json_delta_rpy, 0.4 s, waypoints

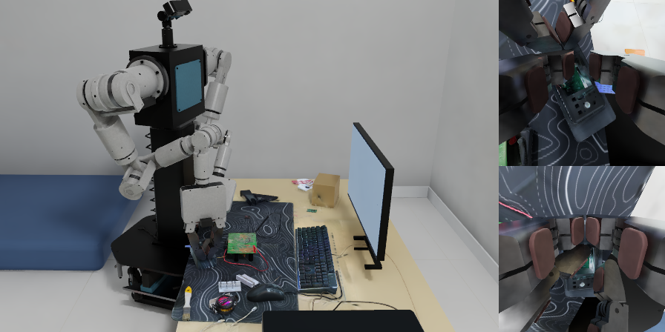R 270 -289 48, 0 0 -100, -81 -59 0, 18. L 227 -261 60, -2 -61 -79, -97 -16 16, 32. Camera 940 -1678 962, -32 88 -34, 94 34 0

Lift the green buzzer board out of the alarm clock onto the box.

{"right": {"position": {"x": 0.0, "y": 0.0, "z": -4.0}, "rotation": {"roll": 0.1, "pitch": -0.1, "yaw": 0.0}, "grip": 0.18}, "left": {"position": {"x": 0.4, "y": 0.0, "z": 0.0}, "rotation": {"roll": -0.1, "pitch": 0.3, "yaw": 0.0}}}
